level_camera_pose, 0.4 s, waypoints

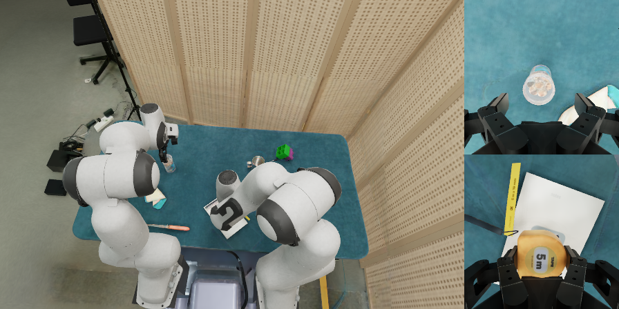R 2 1177 448, 0 100 -1, -55 -1 -84, 55. L -301 1076 701, 0 100 2, 15 2 -99, 85. Camera 1234, 2 84 55, 100 -2 0
R501794362500600499445499416055 L425769425500600502515502401085

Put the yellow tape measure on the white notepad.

R499799361499600500445499416015 L425772426499600500515500401085
